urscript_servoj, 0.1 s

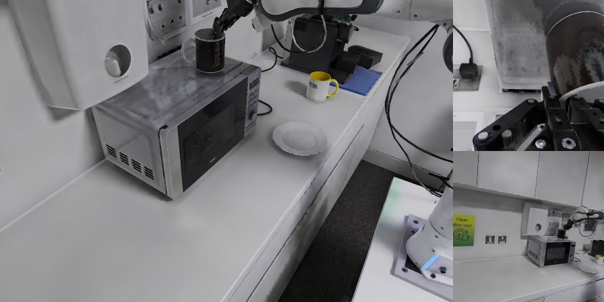R joints -1 11 -1 -87 4 135 -3, 767 -13 353, 59 2 -81, 0 100 2, 10. Camera 230 820 745, 39 -66 -65, -85 -52 2
servoj([-0.0120, 0.1982, -0.0179, -1.5157, 0.0656, 2.3570, -0.0546])
rq_move(226)

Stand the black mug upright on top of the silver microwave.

servoj([-0.0166, 0.2363, -0.0278, -1.4729, 0.0493, 2.3468, -0.0511])
rq_move(255)
